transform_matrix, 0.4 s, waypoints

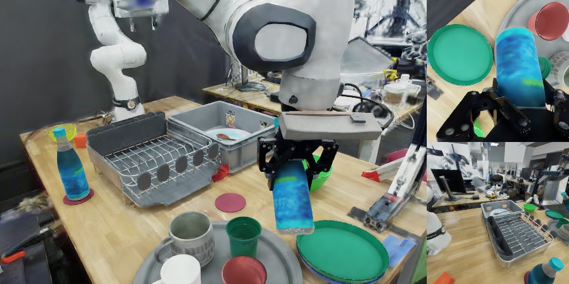R 608 -222 199, -6 8 -99, -83 54 10, 66. Camera 236 -520 515, 51 75 -42, 81 -58 -6
matrix: -0.548 -0.834 -0.063 0.608 -0.836 0.543 0.081 -0.222 -0.033 0.097 -0.995 0.199; gripper: 0.066

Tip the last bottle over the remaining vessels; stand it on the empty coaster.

matrix: -0.575 -0.798 -0.183 0.548 -0.793 0.598 -0.116 -0.245 0.202 0.078 -0.976 0.199; gripper: 0.026
